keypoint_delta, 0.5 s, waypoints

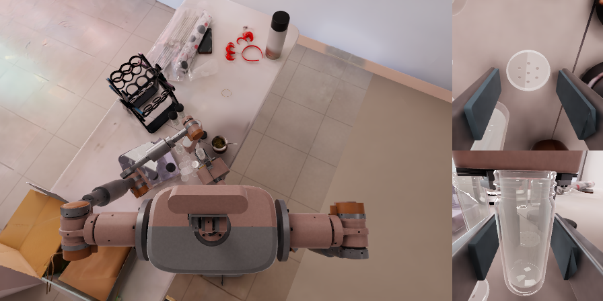R -139 1300 439, -54 5 84, 84 0 54, 39. L -168 1334 497, 1 100 -1, 39 0 92, 47. Camera 1355, -1 94 33, 100 1 0

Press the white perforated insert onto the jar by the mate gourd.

R500500500532500521467500479 L498510501492499483507499518
